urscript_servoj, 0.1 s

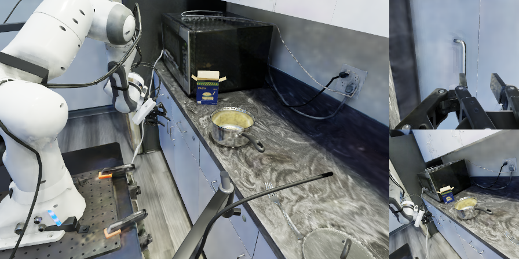R joints 44 55 14 -100 -98 133 49, 448 504 -69, 71 -5 -70, -70 7 -71, 38. Camera 180 -556 582, 32 78 -54, 93 -38 0
servoj([0.7740, 0.9527, 0.2434, -1.7536, -1.7121, 2.3256, 0.8634])
rq_move(147)

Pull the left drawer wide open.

servoj([0.7957, 0.9850, 0.2269, -1.7163, -1.7501, 2.3089, 0.8581])
rq_move(148)
